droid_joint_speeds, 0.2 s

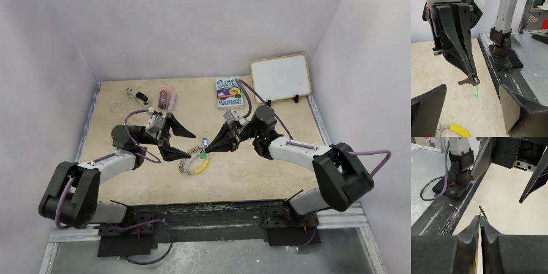R joints 29 83 38 51 -80 4, 189 -7 242, -33 94 2, 94 33 5, 2. L joints -19 79 31 81 80 -33, 195 55 264, -19 -98 8, -98 19 2, 70. Camera -149 13 879, 52 -2 -86, -4 -100 -1

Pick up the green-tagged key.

[-0.05, 0.25, 0.01, 0.66, 0.16, 1.07, 1.00, 0.05, -0.34, -0.14, -0.76, -0.20, 0.57, 0.13]
